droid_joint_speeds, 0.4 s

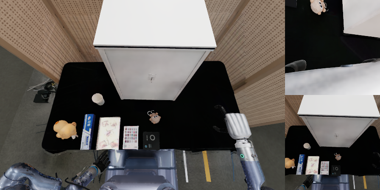R joints 1 -56 7 -109 91 -81 163, 317 -394 280, 40 43 -81, 91 -5 42, 90, tips -12 81 134, -17 156 142, -21 85 84, -35 80 71, -51 87 61. L joints -20 -97 14 -107 20 55 -96, 168 211 -1, 91 -37 -18, -17 6 -98, 0, tips -17 107 95, -6 116 133, 6 84 83, 22 84 71, 39 90 64. Camera 193 -25 891, 38 0 -93, -1 -100 0

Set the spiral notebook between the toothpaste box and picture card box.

[0.00, 0.00, 0.00, 0.00, 0.00, 0.00, 0.00, 0.01, 0.000, 0.000, 0.000, 0.000, 0.000, 0.000, 0.000, 0.000, 0.000, 0.000, 0.000, 0.000, 0.000, 0.000, 0.000, 0.23, 0.19, 0.17, -0.47, 0.26, 0.35, 0.12, 1.00, 0.000, 0.000, -0.002, 0.000, 0.000, 0.000, 0.000, 0.000, 0.000, 0.000, 0.000, 0.000, 0.000, 0.000, 0.000]
